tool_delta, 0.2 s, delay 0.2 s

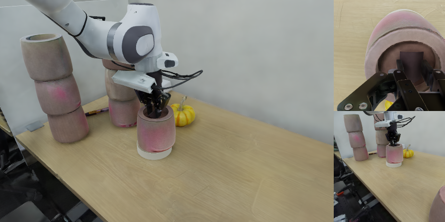R -45 400 639, 5 100 5, -82 1 57, 31. Camera 556, 0 52 85, 100 0 0

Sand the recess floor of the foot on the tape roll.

R500487513499500503469
